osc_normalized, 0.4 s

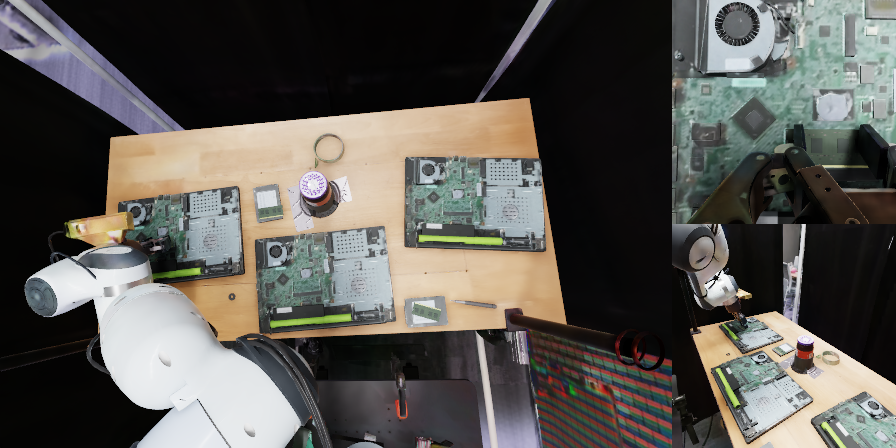R 455 604 37, 37 9 -92, 25 -97 1, 45. Camera 424 58 861, 16 10 -98, 13 -99 -8

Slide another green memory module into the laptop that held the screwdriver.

[0.039, 0.010, 0.123, 0.000, 0.000, 0.000, -0.03]
